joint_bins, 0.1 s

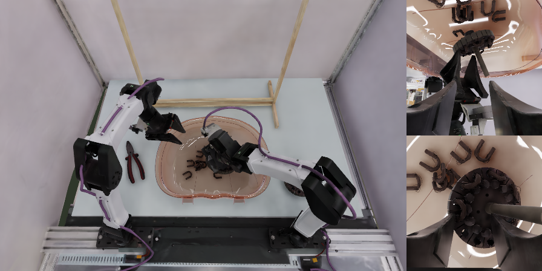R joints 48 92 58 -19 9 11, 270 -26 93, 51 36 -78, 57 -82 0, 49. L joints -16 108 98 -79 24 -93, 318 114 191, -8 -40 -91, 98 -21 1, 43. Camera -160 -7 976, 52 3 -85, 1 -100 -4

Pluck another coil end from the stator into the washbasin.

128 128 129 127 128 128 147 128 128 128 128 128 128 129
